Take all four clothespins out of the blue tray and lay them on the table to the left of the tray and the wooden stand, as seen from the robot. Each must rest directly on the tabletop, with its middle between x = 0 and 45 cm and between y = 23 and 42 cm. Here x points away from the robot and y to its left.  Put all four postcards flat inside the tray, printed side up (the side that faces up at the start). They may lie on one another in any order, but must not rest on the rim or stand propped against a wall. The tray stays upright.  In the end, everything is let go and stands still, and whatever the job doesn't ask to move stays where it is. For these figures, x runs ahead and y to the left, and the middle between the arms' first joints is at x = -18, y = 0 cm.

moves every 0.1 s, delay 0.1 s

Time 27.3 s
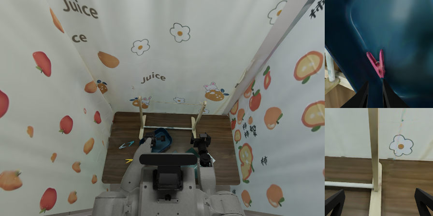C562 R566790347500534594600500500089e561781189 L480814344499595532507532406018e440790229

L505508501
L497498502
L497498502
L497499502
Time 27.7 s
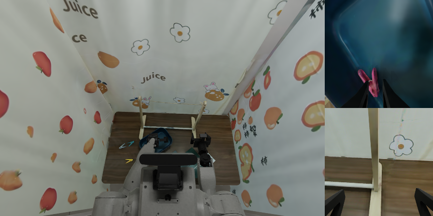C562 R566790347500534594600500500089e561781189 L484819344499595530506530405018e443790229

L498499502
hold
hold
hold
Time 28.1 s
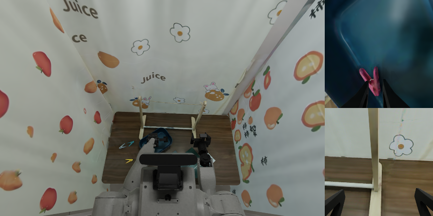C562 R566790347500534594600500500089e561781189 L483819344499595531506531405018e443790229

hold
L499503501
L499505503
L499507503
L499508503
L500506502
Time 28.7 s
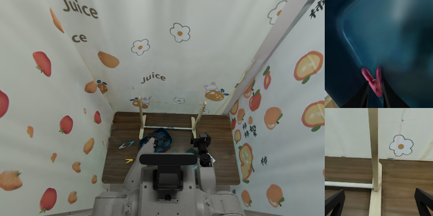C562 R566790347500534594600500500089e561781189 L482820346498595532507532405018e443790230

L500505502
L501506503
L500507503
L501508503
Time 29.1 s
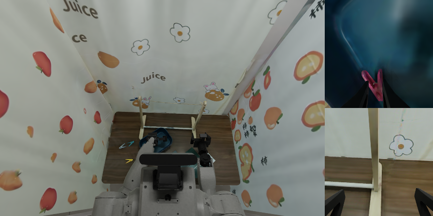C562 R566790347500534594600500500089e561781189 L482822347498595532507532406018e443790230

L501508502
L501508501
L501508501
L502507500
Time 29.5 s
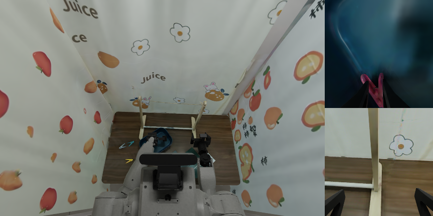C562 R566790347500534594600500500089e561781189 L481825348497595532507532406018e443790231

L503505499
L500500500500500500500
hold
hold
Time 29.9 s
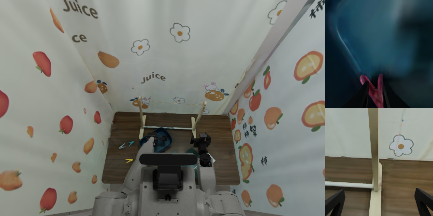C562 R566790347500534594600500500089e561781189 L481825348497594533507533406018e443790231

hold
L503487493499496499500
L504473488499491499500
L505478491499488499500
L507493495499488498500
L505503497499493499500e525500493
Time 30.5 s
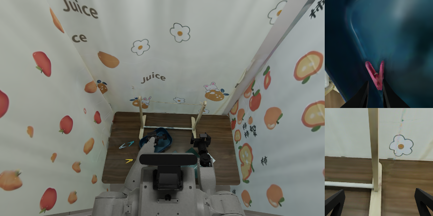C562 R566790347500534594600500500089e561781189 L481818346494595532519532407018e446790230

L503503497e518500493
L504502497
L504502497
hold
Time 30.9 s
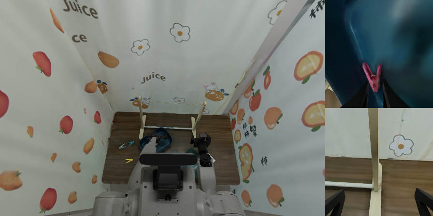C562 R566790347500534594600500500089e561781189 L482818346493595531523532408018e452790228

L501501499
L501504500
L502506501
L502508501e512500497
L502508501e514500497
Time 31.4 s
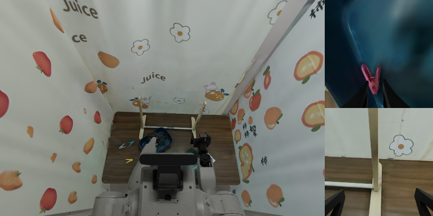C562 R566790347500534594600500500089e561781189 L482820346493595531523532408018e452790228

L504508501
L505507501
L502507502
L501507502
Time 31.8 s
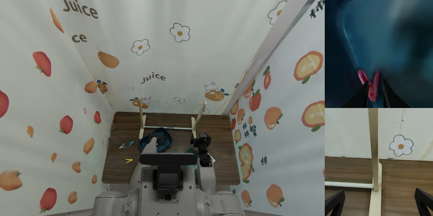C562 R566790347500534594600500500089e561781189 L482823346493595530523531408018e455790227

L501508501
L501508501
L501508502
L500505501
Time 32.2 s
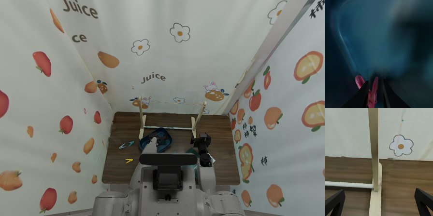C562 R566790347500534594600500500089e561781189 L483826347493595531523531408018e455790227

hold
hold
hold
hold
L500500501500500499482
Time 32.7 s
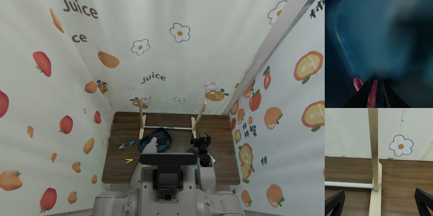C562 R566790347500534594600500500089e561781189 L483827347493595531523531408018e455790227

L501500500500500500482
L500500500500500500494
hold
hold
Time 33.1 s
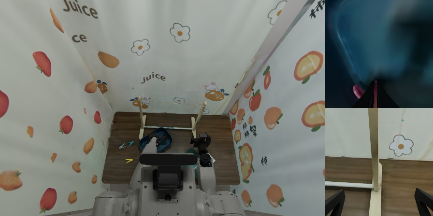C562 R566790347500534594600500500089e561781189 L482827347493595531523531408004e455790227

hold
L500482495503500501497
L499463489506500502497
L486454486511500503497
L471455487514500503497
